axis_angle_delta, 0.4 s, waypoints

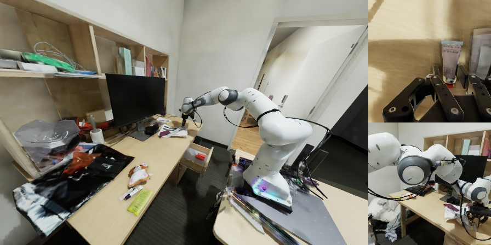R 711 -311 16, 4 -2 -100, -45 89 -3, 36. Camera 180 600 554, 46 -79 -42, -83 -54 12

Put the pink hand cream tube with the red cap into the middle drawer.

position: -0.2 0.0 0.0; rotation: 0.38 0.92 -0.10 0.4; gripper: 0.0
